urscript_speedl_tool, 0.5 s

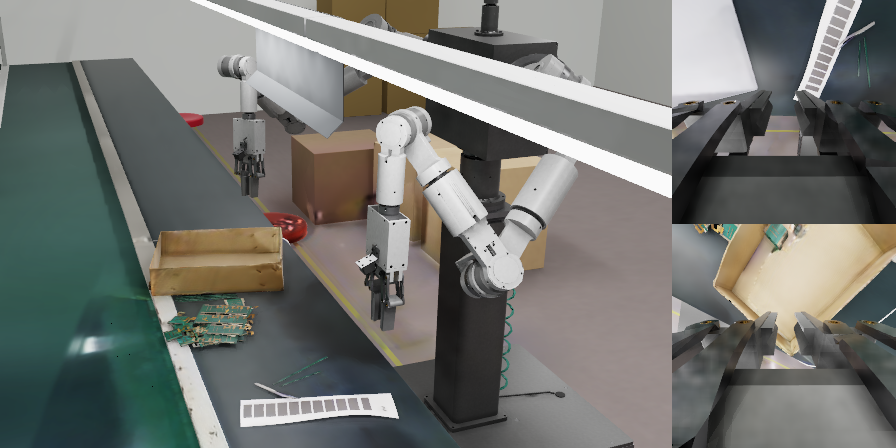R -244 687 2150, -1 99 -12, -74 7 67, 20. L 85 659 1306, -3 100 1, -37 -2 93, 26. Camera 917, 0 34 94, 100 0 0

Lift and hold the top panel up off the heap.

speedl(in_tool([0.301, -0.090, 0.141, 0.11, 0.57, -0.53]), a=5) # right
rq_move(185) # right
speedl(in_tool([0.000, 0.000, 0.000, 0.00, 0.00, 0.00]), a=5) # left
rq_move(159) # left
